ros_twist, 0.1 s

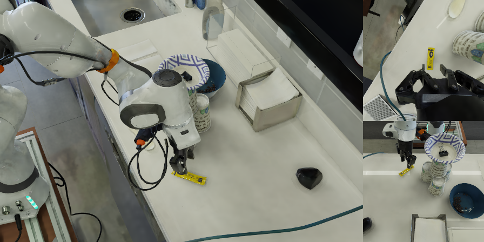R 462 -207 71, 11 -13 -99, 74 67 0, 50. Camera 112 -854 1158, 29 57 -77, 90 -44 2

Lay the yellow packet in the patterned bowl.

twist: {linear: {x: 0.021, y: -0.014, z: -0.106}, angular: {x: 0.00, y: 0.00, z: 0.13}}
gripper: {position: 0.050}
